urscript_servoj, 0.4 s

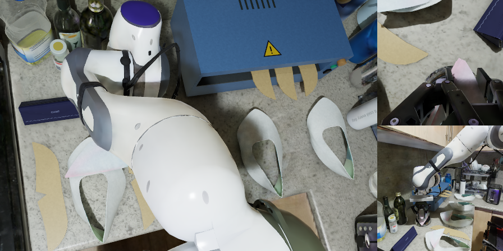R joints 24 36 -10 -101 17 131 50, 618 183 92, -10 11 -99, 74 67 0, 36. Camera 301 203 953, 27 -23 -94, -6 -97 22
servoj([0.4134, 0.6240, -0.1825, -1.7581, 0.2976, 2.2863, 0.8717])
rq_move(149)

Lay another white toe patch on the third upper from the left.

servoj([0.3935, 0.4800, -0.2088, -2.0109, 0.3143, 2.3962, 0.7965])
rq_move(253)
